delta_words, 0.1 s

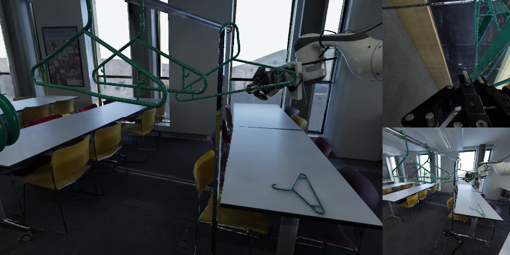R 207 92 795, -76 19 -62, -19 -98 -7, 9. Camera 710, 0 28 96, 100 -1 0

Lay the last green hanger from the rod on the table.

R right 30 down 29 near 2 tipaway 3 cw 5 tipright 4 close 9
